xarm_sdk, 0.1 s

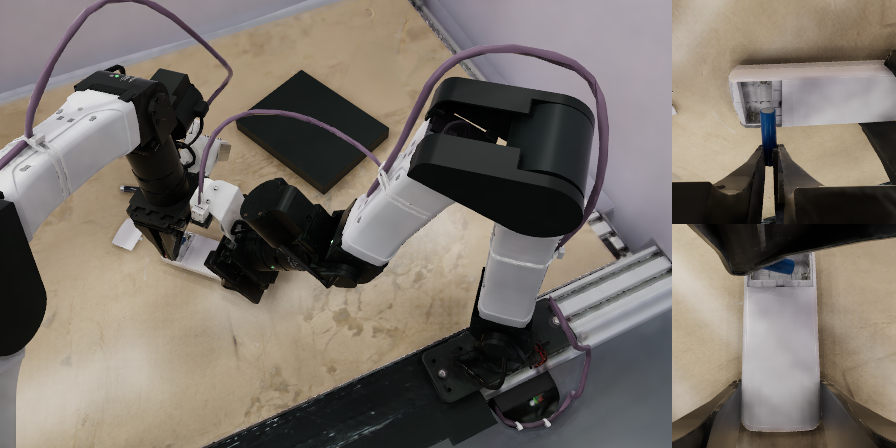R 263 -31 21, 58 60 -55, 72 -69 1, 54. L 307 41 52, -4 3 -100, -69 -72 0, 9. Camera -133 -23 731, 48 -20 -86, -41 -91 -1
right.set_servo_cartesian([262.9, -31.5, 20.6, 178.5, -56.6, 47.6])
right.set_gripper_position(485)
left.set_servo_cartesian([307.3, 41.2, 52.2, 179.8, 2.9, -43.7])
left.set_gripper_position(82)

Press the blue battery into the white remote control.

right.set_servo_cartesian([262.9, -31.5, 20.6, 178.5, -56.7, 47.7])
right.set_gripper_position(113)
left.set_servo_cartesian([311.1, 39.6, 36.4, 180.1, 2.5, -42.6])
left.set_gripper_position(0)
